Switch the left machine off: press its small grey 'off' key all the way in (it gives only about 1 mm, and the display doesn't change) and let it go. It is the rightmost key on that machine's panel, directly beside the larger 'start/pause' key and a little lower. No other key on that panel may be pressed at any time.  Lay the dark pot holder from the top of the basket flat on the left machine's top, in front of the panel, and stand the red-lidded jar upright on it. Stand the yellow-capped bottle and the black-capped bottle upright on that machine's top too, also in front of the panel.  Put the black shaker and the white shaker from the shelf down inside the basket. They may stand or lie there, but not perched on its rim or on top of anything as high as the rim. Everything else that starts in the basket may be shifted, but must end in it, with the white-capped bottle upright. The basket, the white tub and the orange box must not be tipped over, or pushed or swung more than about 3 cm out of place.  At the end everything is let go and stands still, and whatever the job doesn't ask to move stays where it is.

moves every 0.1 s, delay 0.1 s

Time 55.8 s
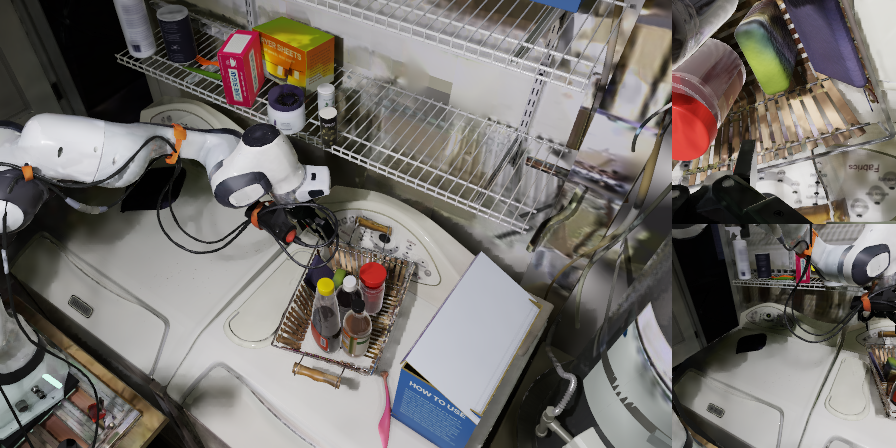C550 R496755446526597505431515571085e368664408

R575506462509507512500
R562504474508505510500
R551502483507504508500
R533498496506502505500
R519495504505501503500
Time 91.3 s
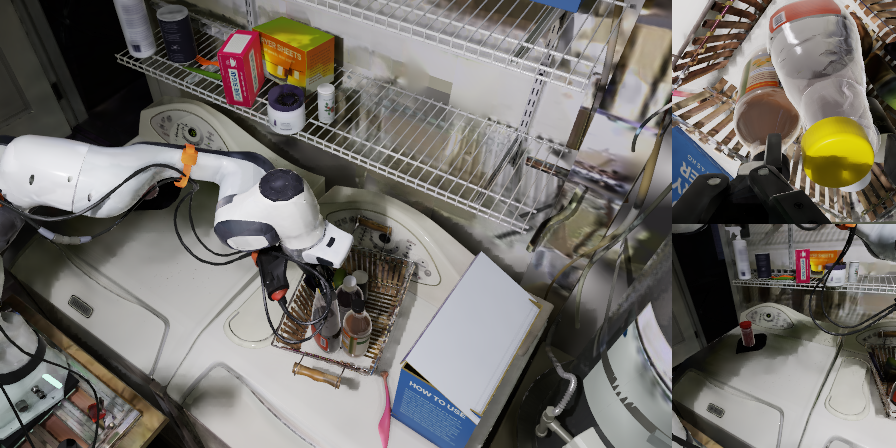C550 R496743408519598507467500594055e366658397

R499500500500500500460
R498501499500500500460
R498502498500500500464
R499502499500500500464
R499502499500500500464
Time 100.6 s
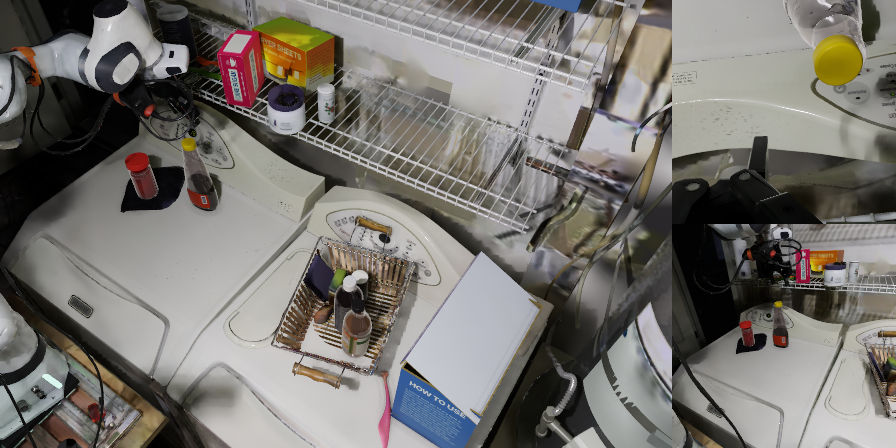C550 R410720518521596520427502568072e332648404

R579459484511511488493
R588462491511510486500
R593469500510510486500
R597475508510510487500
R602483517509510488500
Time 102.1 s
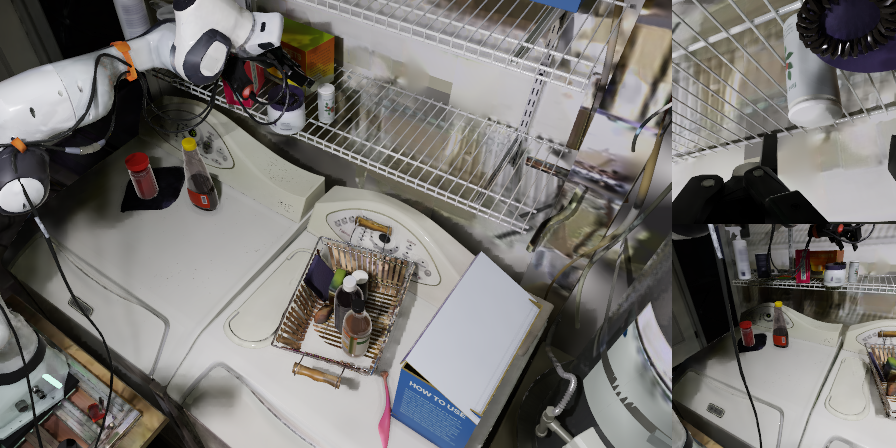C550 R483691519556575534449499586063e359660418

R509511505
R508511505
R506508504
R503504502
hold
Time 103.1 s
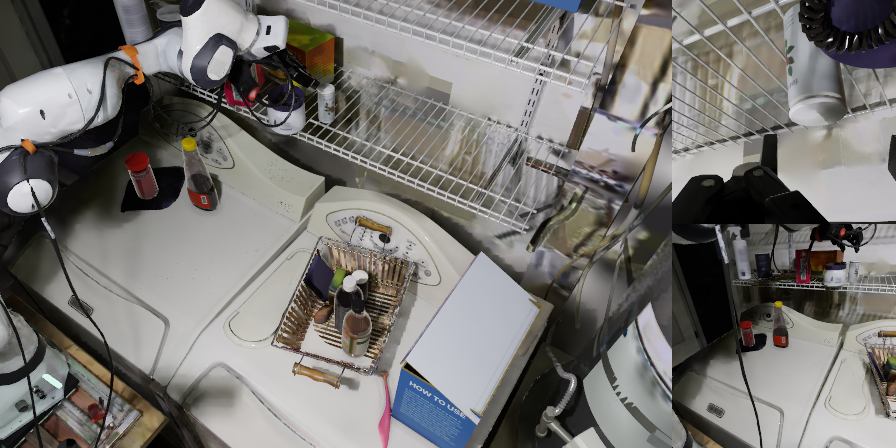C550 R486693521558574534449499586063e361662419

R498501498
R498501498
R498501498
R498501498
R498501498
R498501498
R498501498
R498501498
R498501498
R498501498
R498501498
R498500499
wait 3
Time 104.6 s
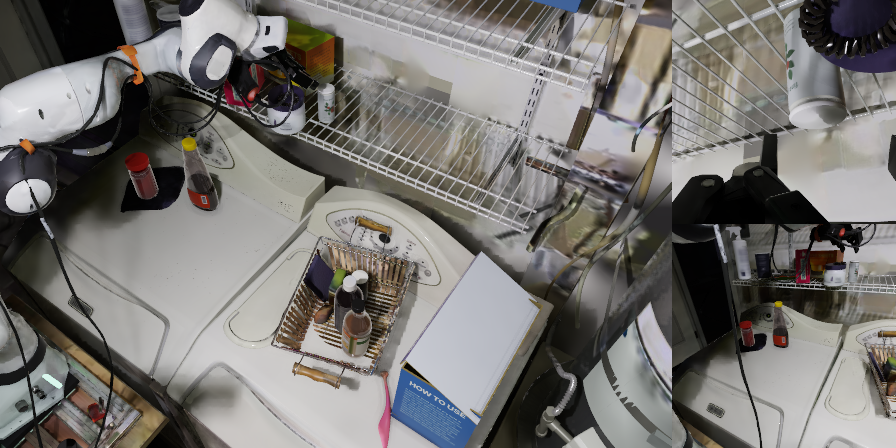C550 R485693521557575534449500586063e361662419

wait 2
R509507504
R518514508
R527524513
R534530518
R533530520
R529527520
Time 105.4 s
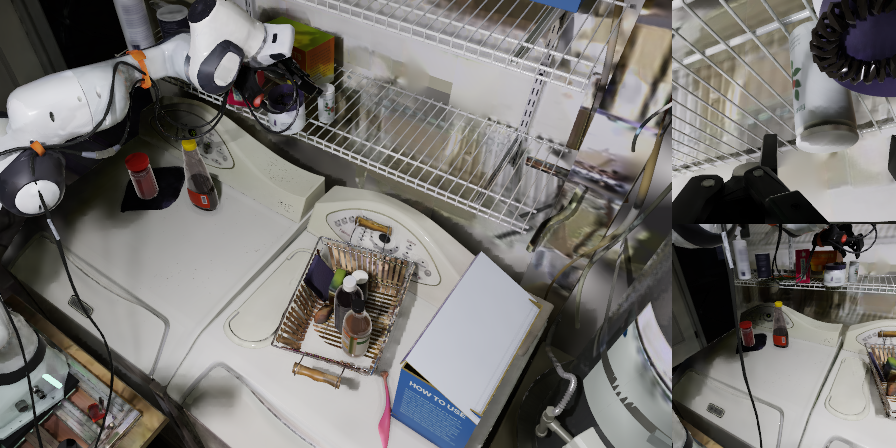C550 R489702522556577532450500587063e364665421

R523516517501499497500
R518506514502500497500
R514498511502500496500
R512495510502500496500
R511496510502500497500
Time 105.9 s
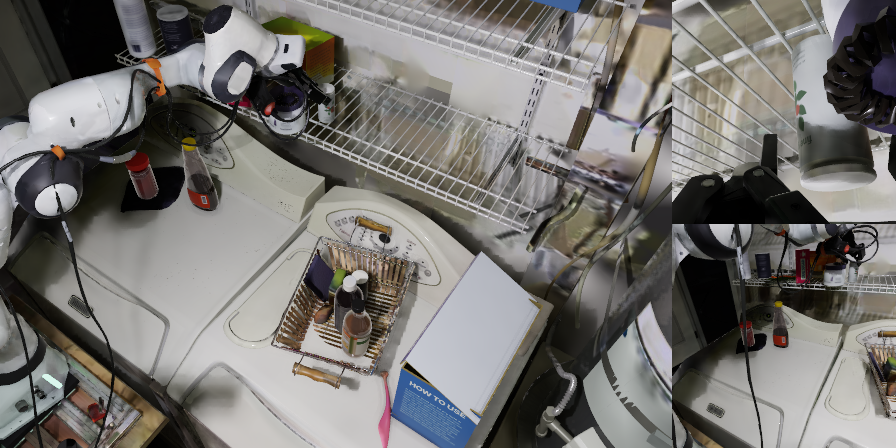C550 R492707524555577532450500587063e368669424

R511497510502500497500
R510499509502500497500
R508500508
R505501505
R502500502
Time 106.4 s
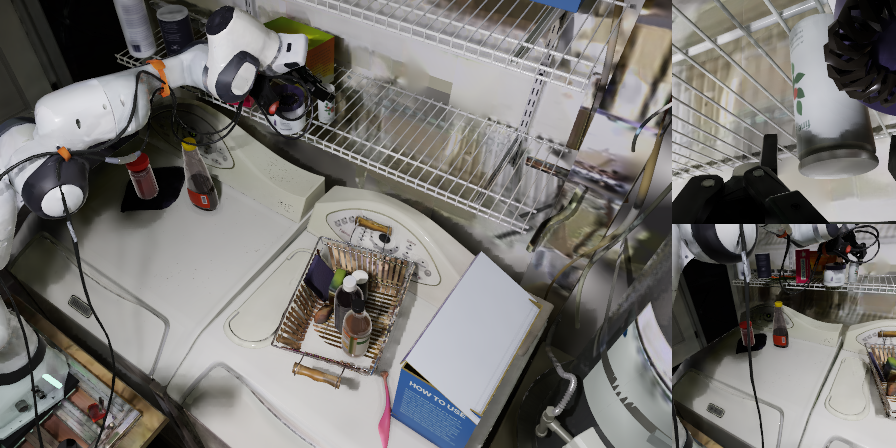C550 R495706526557575534450500586063e369671425

R501499500500500500460
R500499499500500500460
R499500498500500501460
R499501498499500501460
R498501498499500501460
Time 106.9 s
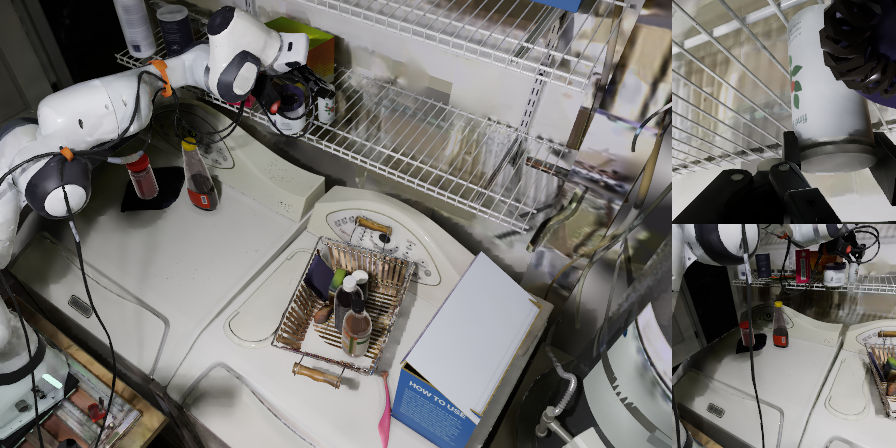C550 R496706527558574534450500586043e370672426

R498501498499500501460
R498501498499500501460
R498501498
R498501498
R498501498
R499501499
R499501499
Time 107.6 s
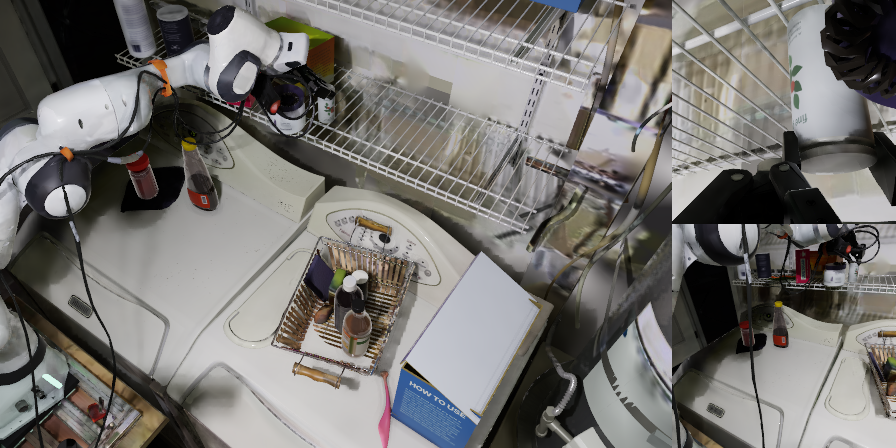C550 R496706527558574534450500587043e370672426

hold
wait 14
R499495492
R499489484500501500490
R494485464500503500490
R490481447501505500490
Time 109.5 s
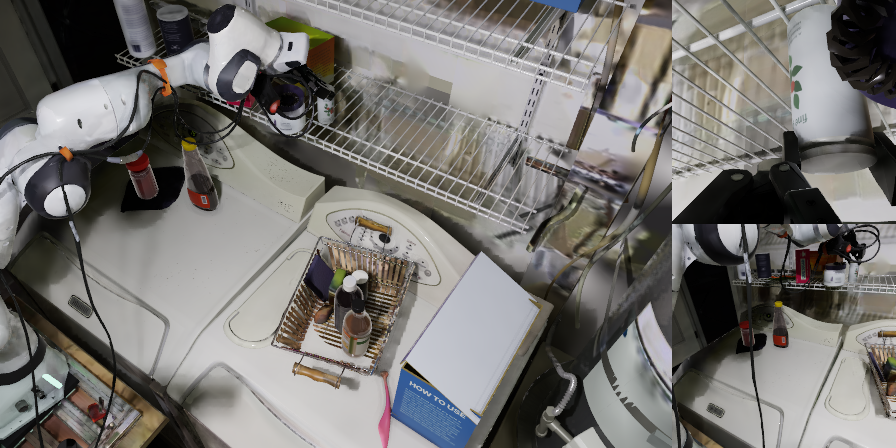C550 R496706525557575532450501587043e369671425

R485482430502508500490
R481483421503510499490
R478491415504513499490
R476500411504516499490
R478512409504519498490
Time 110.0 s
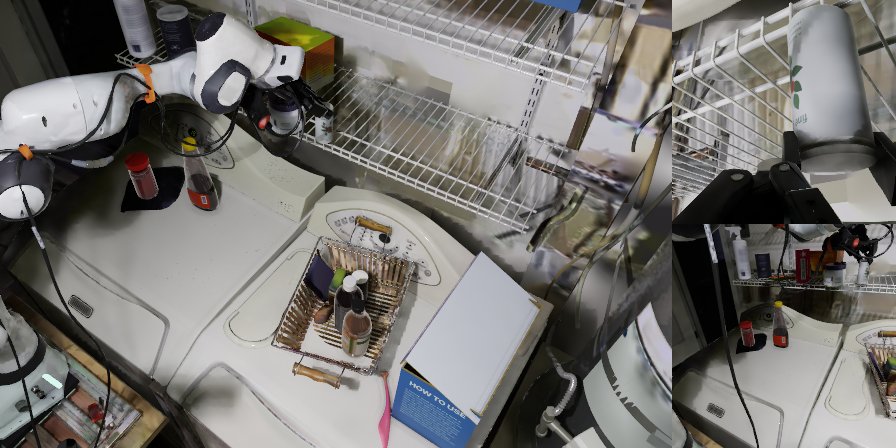C550 R495703501560577524460502592043e361660415

R480519408504522497490
R483527409504524497490
R485531411504525497490
R487533413505526496490
R489533416505526496490
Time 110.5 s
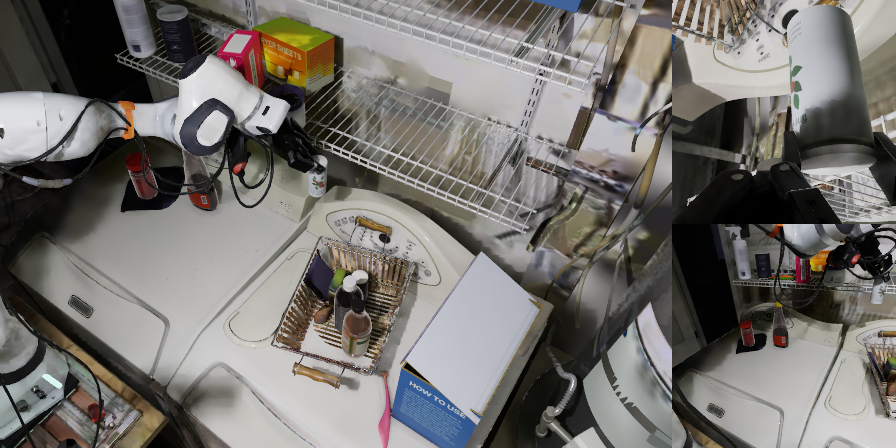C550 R492713465563577504489504599043e350652404

R490532417505526495490
R492531419505526495490
R493531420505525495490
R493531421505525495490
R494535425505524496490
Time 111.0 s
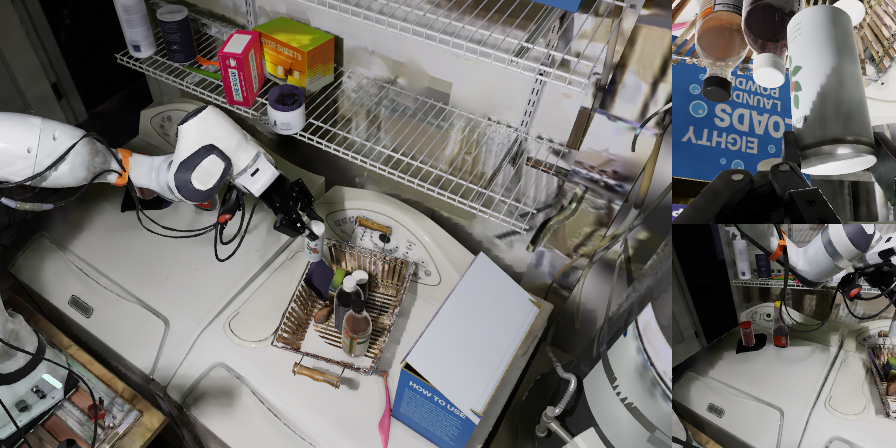C550 R491729431562576481525504597043e347650398

R495538429504523496490
R496548445504519496490
R499557459503516496490
R503566482503511496490
R506571499504506496490
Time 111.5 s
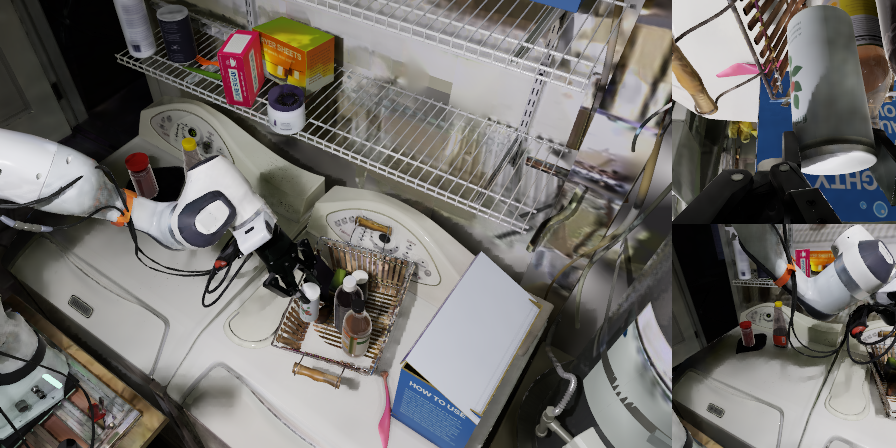C550 R489747404555576464551504586043e351651397

R508570512505502496490
R509568517505500496490
R509554516505498497490
R510541515504498497490
R512525514504498496490
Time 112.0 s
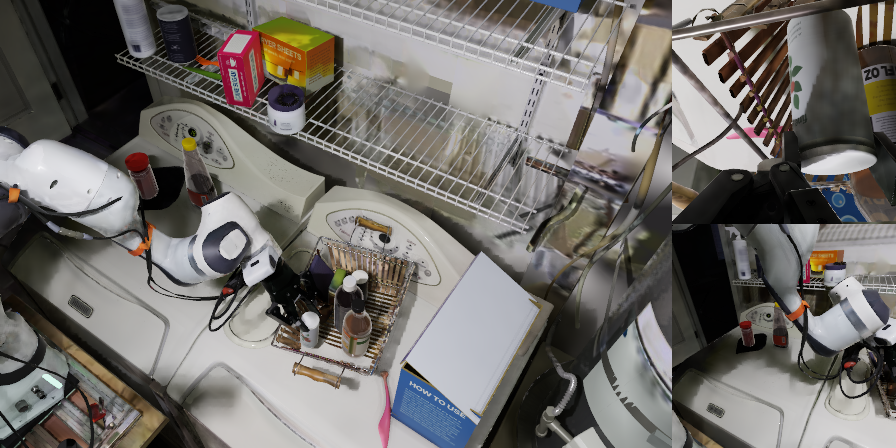C550 R488774403553576462555504583043e363658402

R510515512504498496490
R508512510504498497490
R506510508504498497490
R505509508503498498490
R504510507503498498490
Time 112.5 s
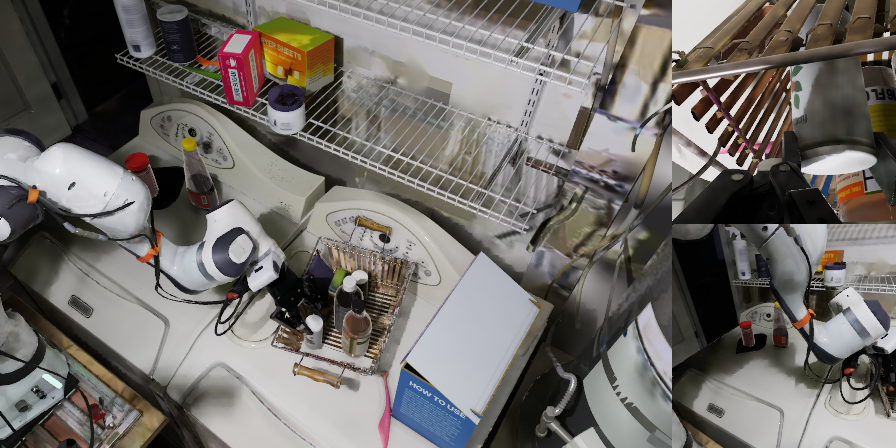C550 R490777404554575462555502583043e366660404

R503510507503499498490
R503510506504499498490
R503509506504499498490
R503508506503498499490
R502507505503498499490
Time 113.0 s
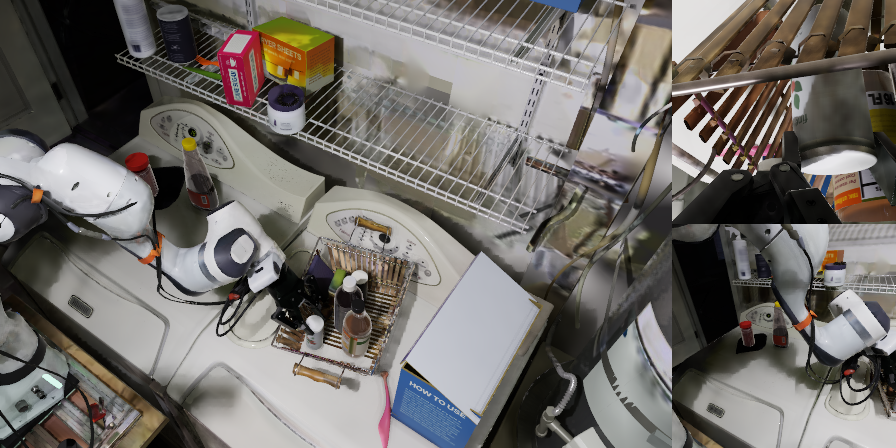C550 R490779405555575462555502583043e367661405

R502506505503498499490
R502506505503498499490
R502506505503498499490
R502505505503499499490
R501503504
R501501504
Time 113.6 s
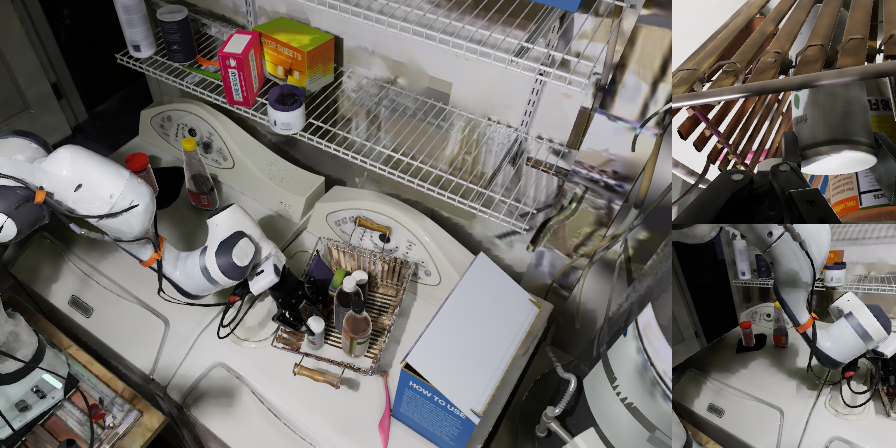C550 R491780405555575464554500584043e368661405

R500500504
R500499504
R500499504
R500499504
R499499503
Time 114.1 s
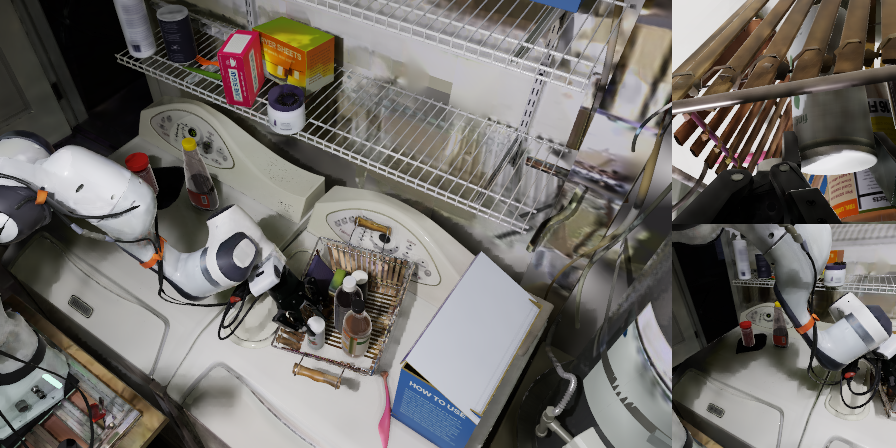C550 R491780406556575464554499584043e369662405

R499499503
R499499502
R499499502
hold
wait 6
R499499499500500500515
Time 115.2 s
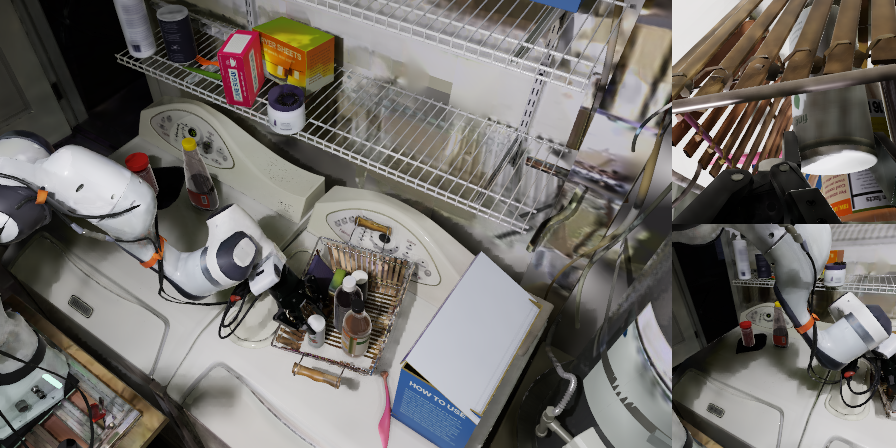C550 R491780406556575465554499584043e368662405

R499499499500500500515
R494489502500500500515
R490479504500500500509
R484462506
R478449506
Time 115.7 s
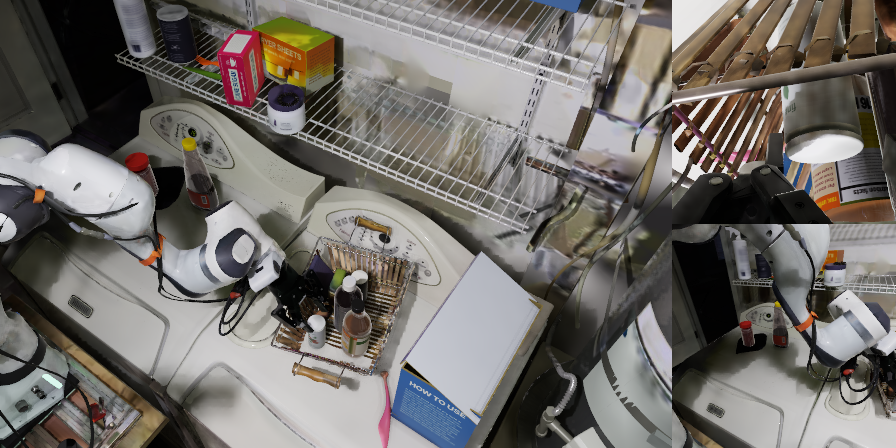C550 R491778409557575466553497585058e367660405

R482445503500500505500
R488447499501499508500
R500451493502498512500
R510455488503497514500
R522457486505495516500
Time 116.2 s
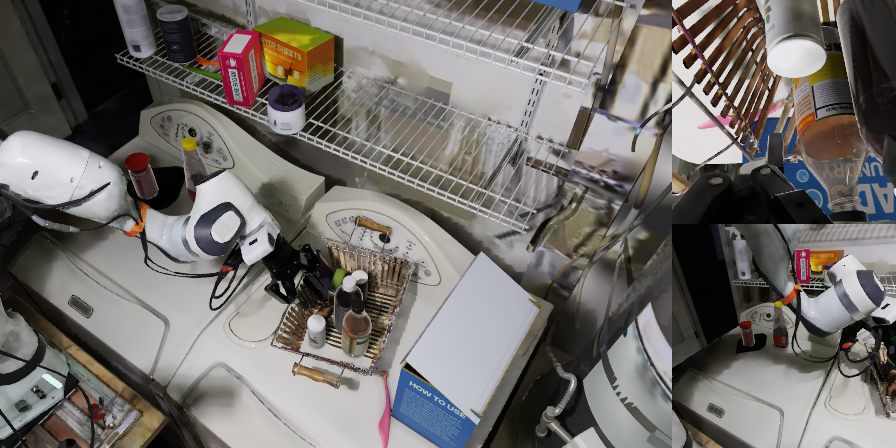C550 R489757412552580469554497584058e357654400

R532457486506494517500
R541460486508493519500
R549464487509492521500
R551481490509492521500
R552497492509492519500
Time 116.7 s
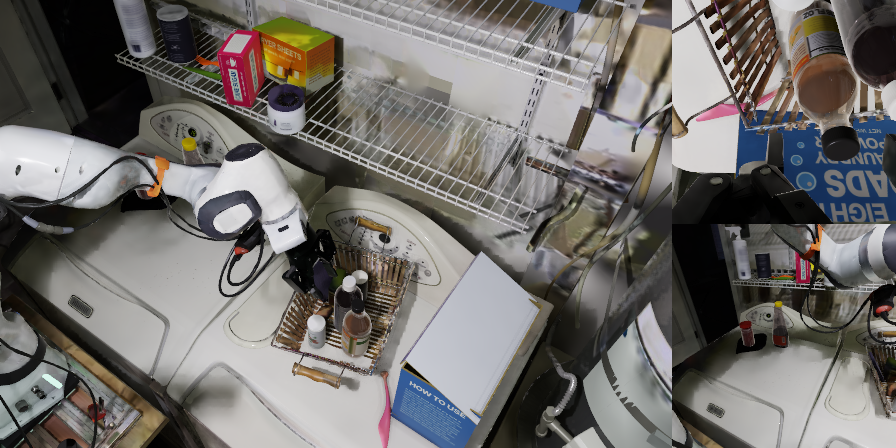C550 R497740407537591480550499586058e359655398

R541509496506494514500
R531513498504495508500
R520512500502496505500
R512507501502497503500
R508503500502497503500
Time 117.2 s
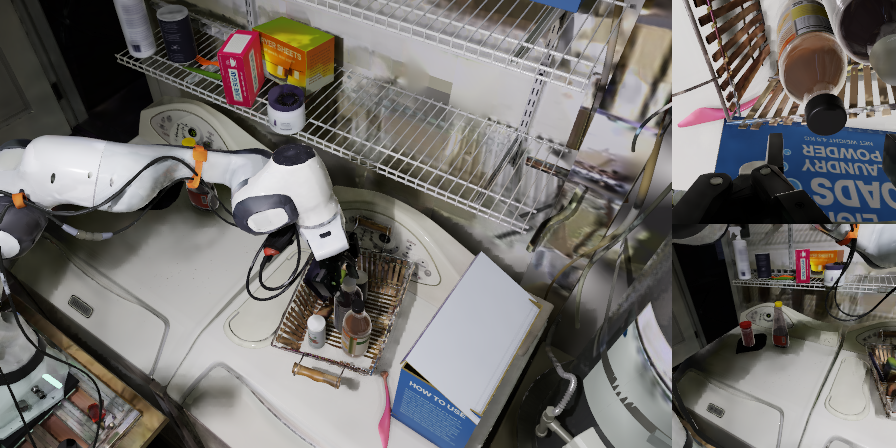C550 R507741406526596486547501588058e372663399

R506501498502498502500
R505501497
R504503497
R502503499
R501502501
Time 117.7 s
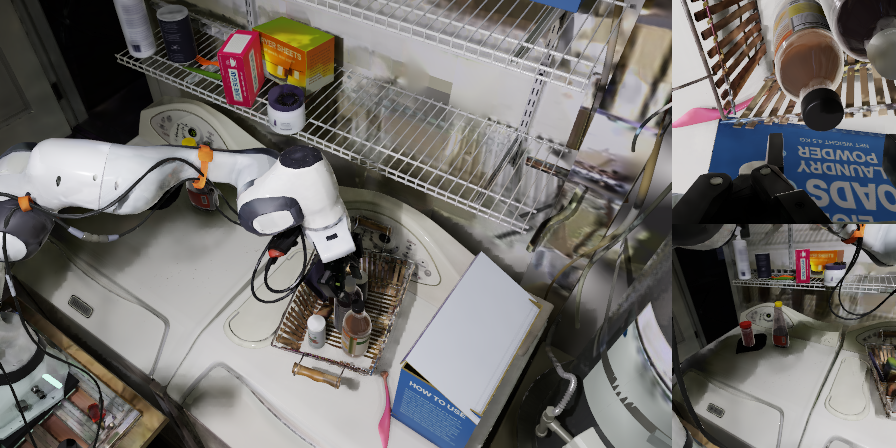C550 R509741406524596488545500589058e373664399

hold
hold
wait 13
R501510499
R503520498500502500500
R506533496500503500500
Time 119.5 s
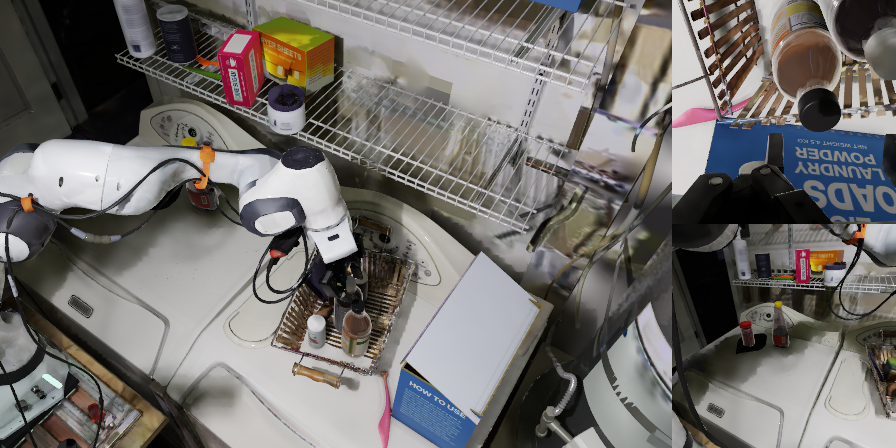C550 R509741406524596488545500589058e374665399

R511543495500504500500
R515545494500503499500
R517542495500502498500
R515530496500502497500
R512517498500502497500
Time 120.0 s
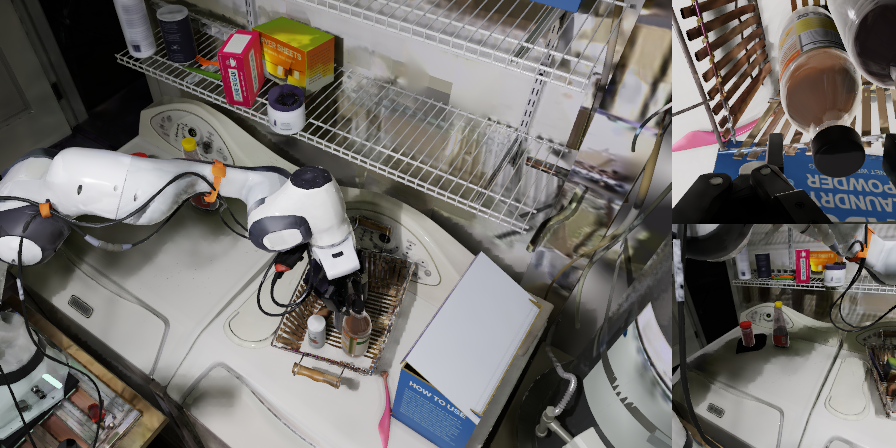C550 R510755404521597487547502588058e378668400

R510508499501501497500
R509504500501501497500
R509503500501501497500
R508504500
R507505499
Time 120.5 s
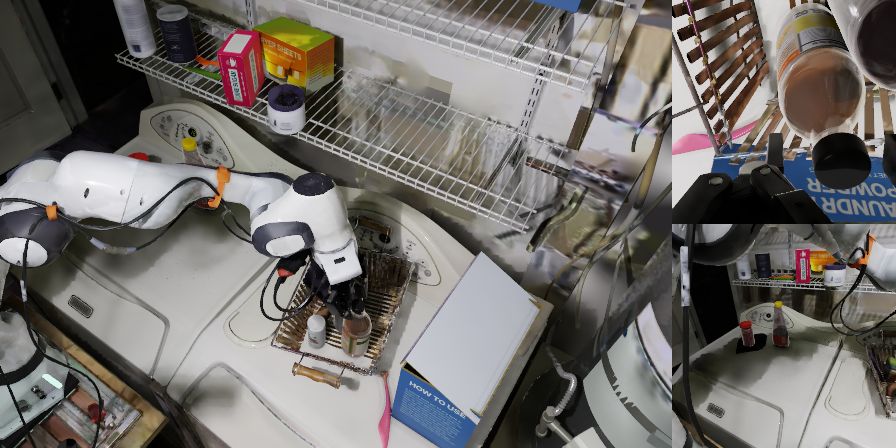C550 R511756404522597487548501588058e379669400

R505505499
R503505500
R502503500
R501501501500500500460
R501500500500500500460
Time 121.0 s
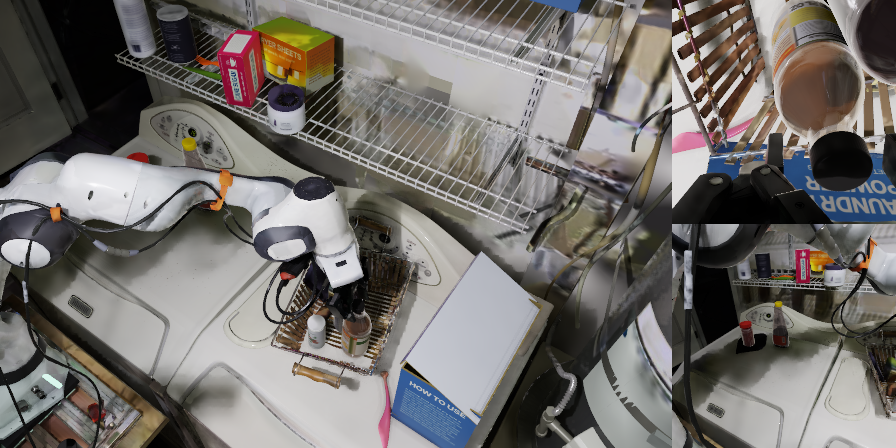C550 R513758404524596487548500588055e380670400

R501499500500500500460
R501499500500500500460
R501499500499500500464
R500499500499500500470
R500499500499500500470
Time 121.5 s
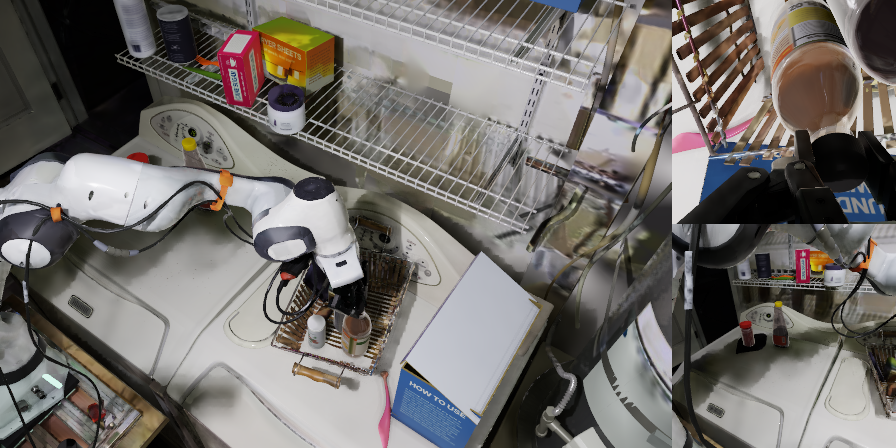C550 R513758404524596487548500588030e380670400

R499488498499500500470
R497477496
R494456493
R490437490
R485421489
R482412488
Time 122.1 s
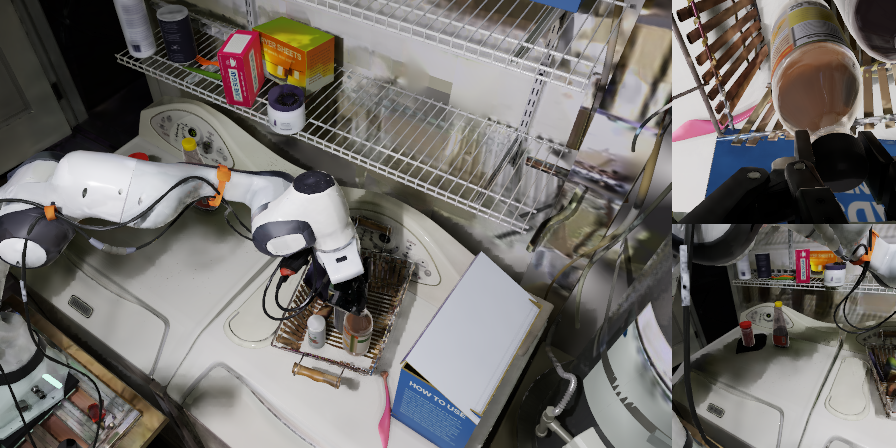C550 R513750402524596487550500587030e378669400

R475413492500496501490
R470418496500494502490
R459434508500490502490
R450447518500487502490
R435469536500481502490
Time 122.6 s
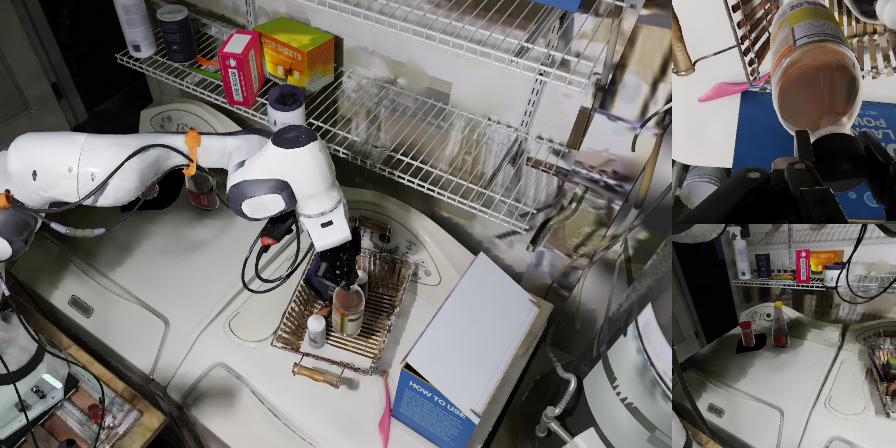C550 R506721401525596487546499589030e367660397

R420486550500477502490
R408499559499474502490
R403504561499472500490
R401506559498471499490
R401506555498471498490
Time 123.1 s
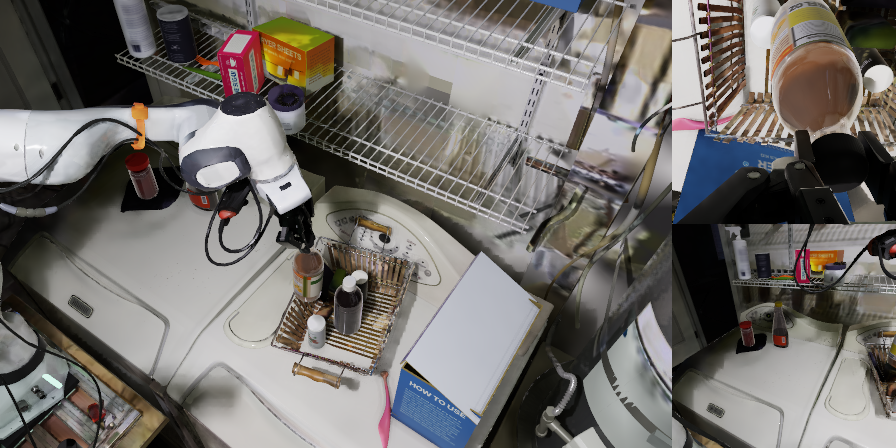C550 R480720424524597496521499598030e348651396

R402506553498470497490
R404506552498470497490
R405506552499470496490
R407506553499470497490
R408506553500470497490
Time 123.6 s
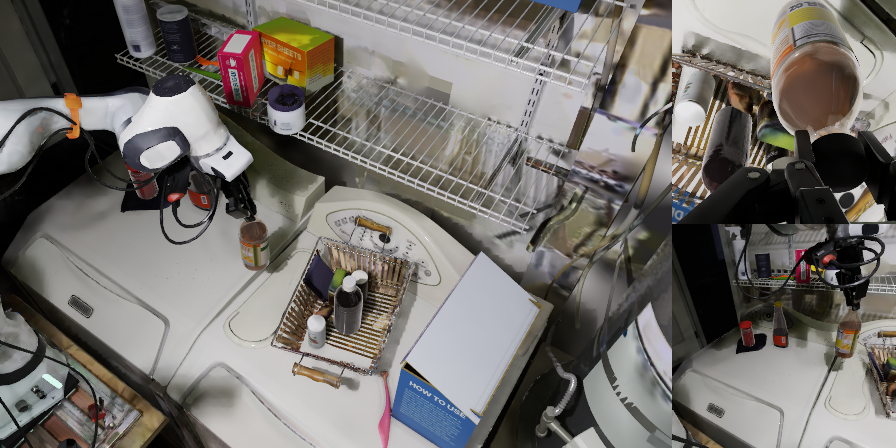C550 R449724447524597503488500599030e327646391

R409506554501471497490
R411506554501471497490
R413506554501471497490
R416508553501472497490
R419510552501473497490
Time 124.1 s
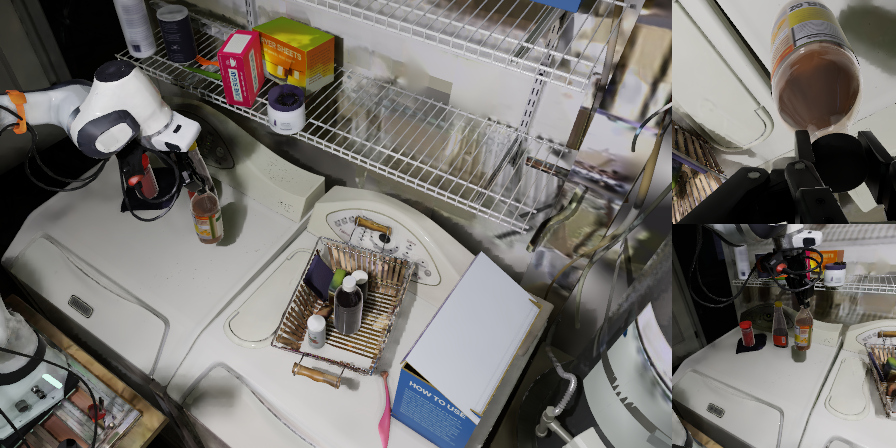C550 R417728470522597511456500590030e314646385

R424517549501475497490
R429523547501476497490
R439533541501480497490
R448542536501482498490
R465548525501487498490
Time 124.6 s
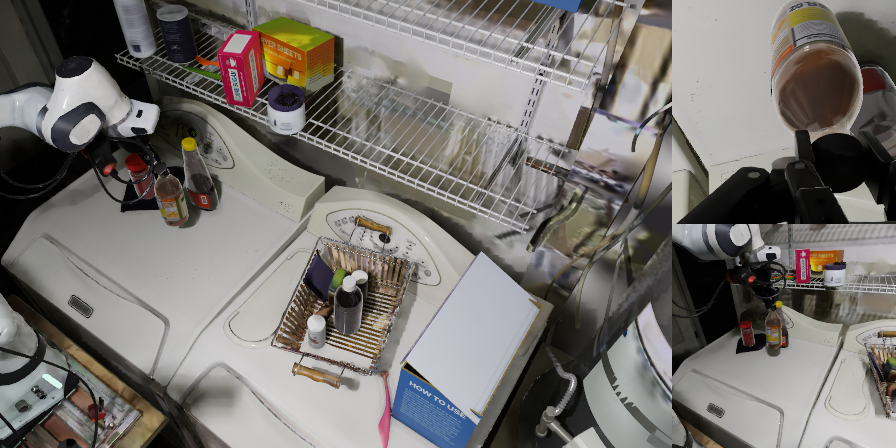C550 R391739489519597517434500576030e312647384

R479552516501491499490
R491546508501495499490
R497538503501497499490
R499523502501498498490
R499511501501498498490
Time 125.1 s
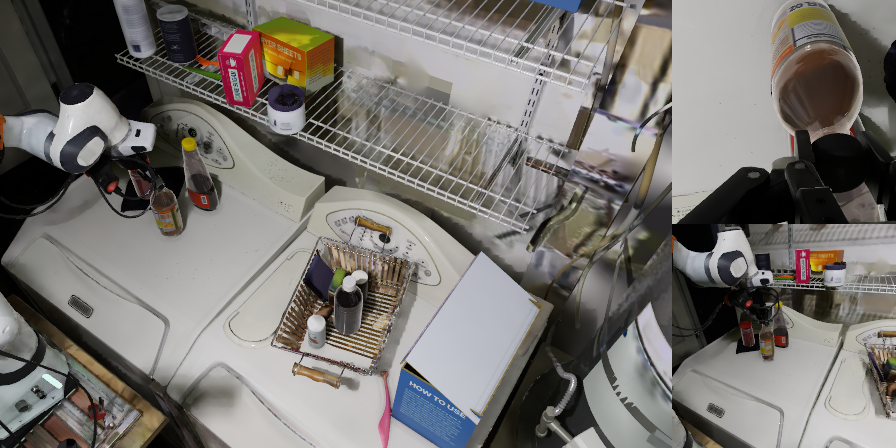C550 R386756493517597518430499572030e316646389

R499503501500498497490
R499499500500498497490
R499498499500498497490
R500499499500498497490
R500499499500498497490
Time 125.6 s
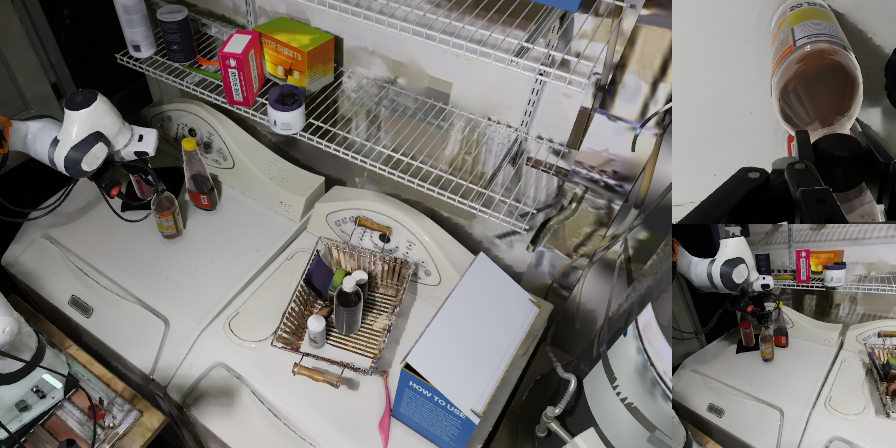C550 R386759494517597519430498571030e318646391

R500500499500498497490
R500500499500498497490
R500500498501498497490
R500500498501498496490
R500500498500498496490
R500499498500498497490
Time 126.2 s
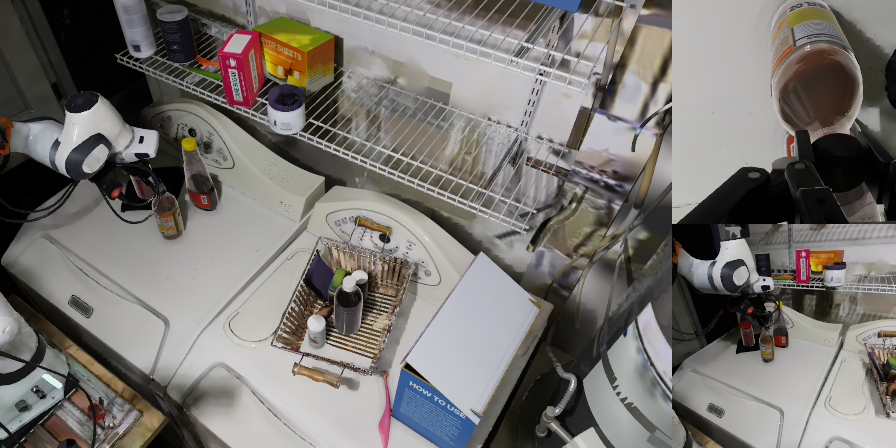C550 R386760494517597519430498571030e319646391

R500497498500499497490
R501497498500499497490
R501497498500499497490
R501497498500499497490
R501497498500499497490
R501497497500499497490
R501497497
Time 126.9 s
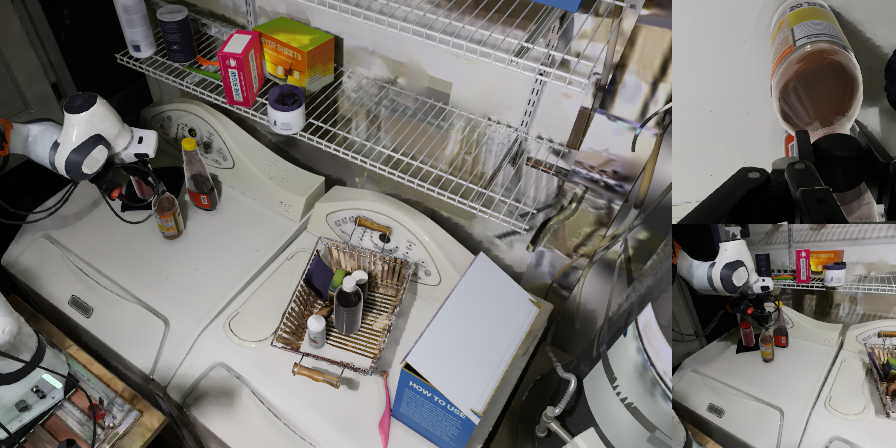C550 R385760494518596519429499570030e318646391

R501497497
R500497497
R500498498
hold
hold
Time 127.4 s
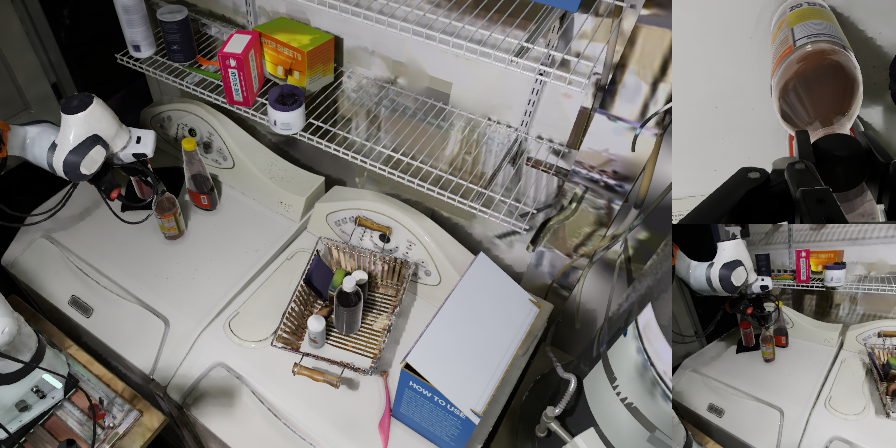C550 R386759493519596520429500570030e317646391

hold
hold
hold
R500500501500500500537
R500500501500500500537
R498491499500500500537
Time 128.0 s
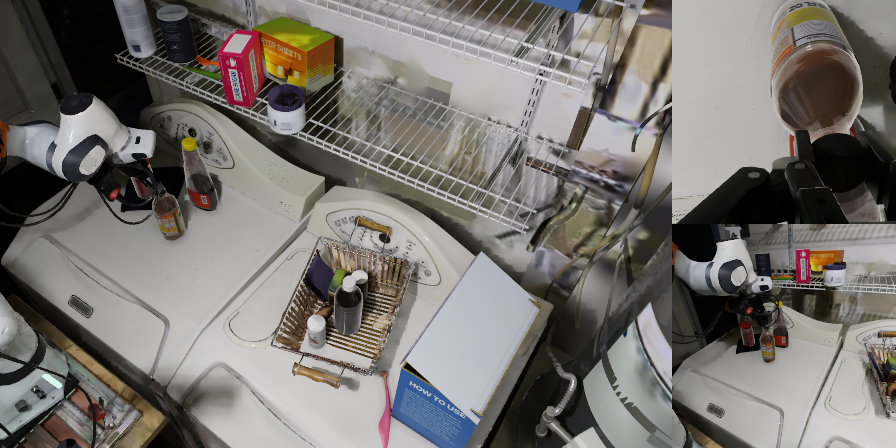C550 R386759493520596520429500570039e316646390

R496484496499500501529
R492471492499500501520
R488460489498500502511
R484452486498500503500
R481448484499499504500
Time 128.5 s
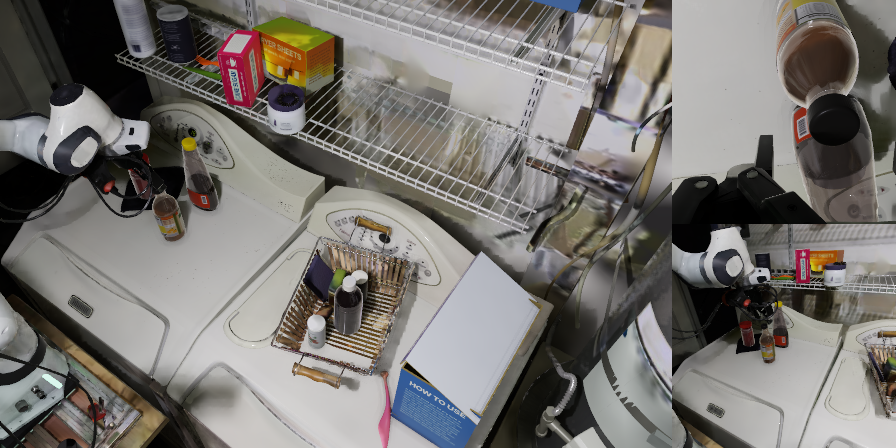C550 R386750492523595520430502571068e312647385

R481456486499499504500
R481465488499498505500
R484482492499498506500
R487495497500498507500
R490503500500497507500
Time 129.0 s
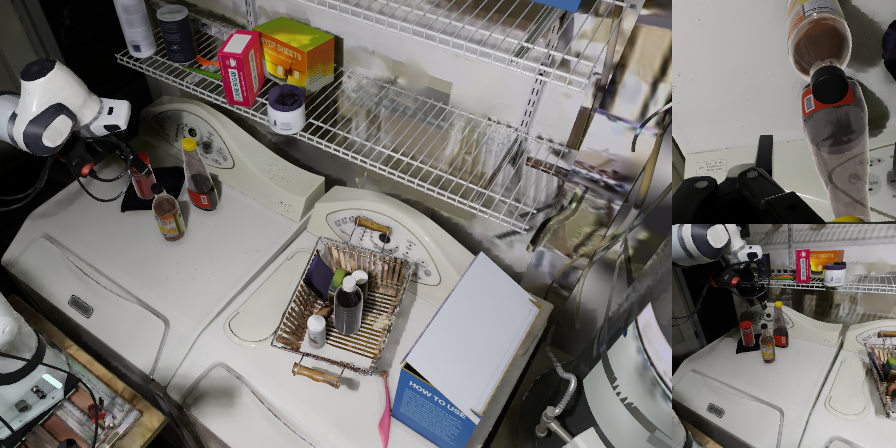C550 R383734487525595519431504572068e303649376

R491506501499497507500
R490507501499497507500
R490507502499497507500
R492506503499497505500
R496504503499497504500
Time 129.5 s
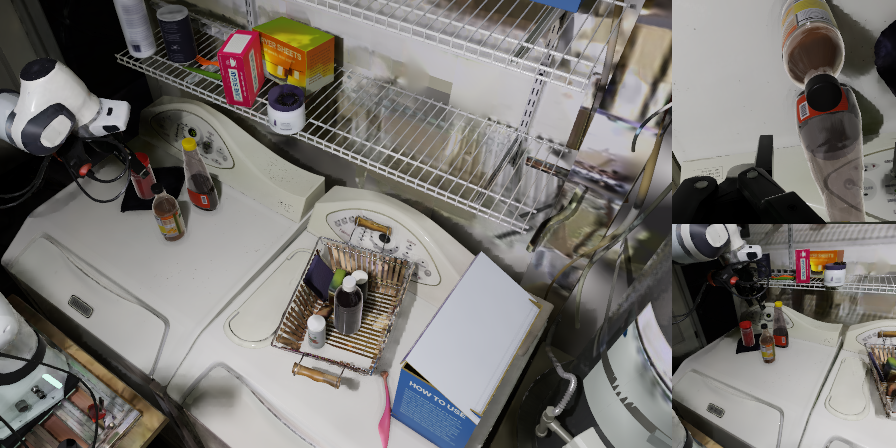C550 R381734487522596519430501572068e304650375

R499502503
R500500503
R501499502
hold
hold
